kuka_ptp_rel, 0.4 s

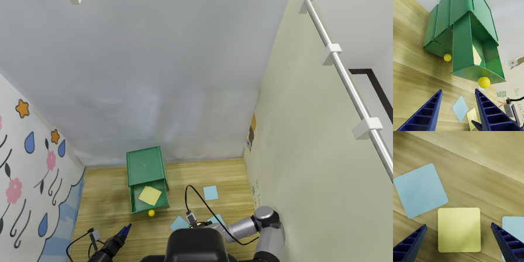R joints -56 -36 92 -125 -19 80 -7, 228 -29 39, 37 20 -91, 48 -88 0, 96. L joints 67 72 3 -134 53 -21 43, 226 293 198, 83 -35 -43, 13 -64 76, 51. Camera 67 -22 1368, 49 -2 -87, -3 -100 0

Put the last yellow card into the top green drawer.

R: PTP_REL {A1 1.31, A2 1.08, A3 0.80, A4 3.40, A5 1.61, A6 -2.07, A7 0.05}
R: GRIP(97.1)
L: GRIP(52.0)
